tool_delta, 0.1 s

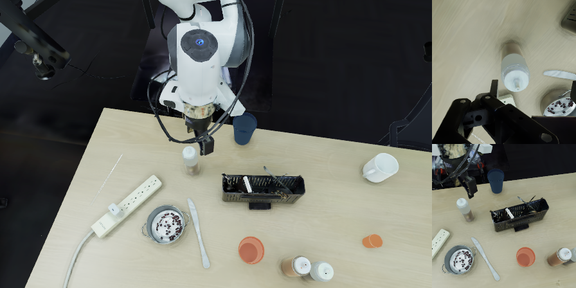R -55 677 359, -7 100 -7, 47 -2 -88, 82. Camera 893, 0 89 46, 100 0 0

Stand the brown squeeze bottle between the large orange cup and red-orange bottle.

R490493504501489499501
